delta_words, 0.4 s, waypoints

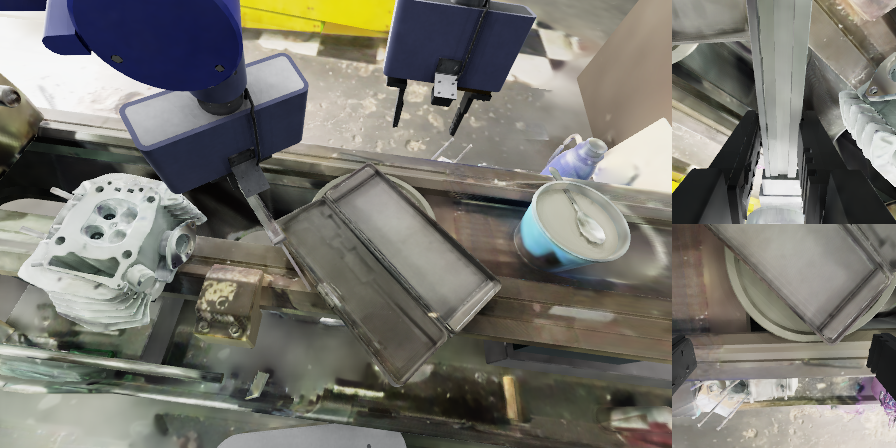R 151 316 362, -3 98 -19, -99 0 13, 77. L -99 326 255, -10 97 20, -84 2 -54, 14. Base. Head -6 60. Camera 491, 6 86 50, 100 -7 0

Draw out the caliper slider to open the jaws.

R right 0 tipaway 0 open 1 L left 81 up 5 near 29 ccw 19 close 14 B500500500 E501500
